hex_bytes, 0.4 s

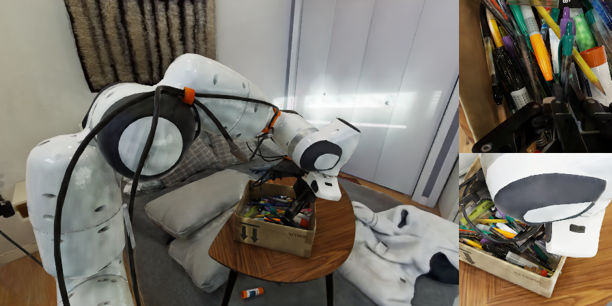R 171 521 549, -34 94 7, 60 16 78, 9. Camera 581, -1 45 89, 100 2 0

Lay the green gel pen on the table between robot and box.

86F7C16A37F77F67F2FFF
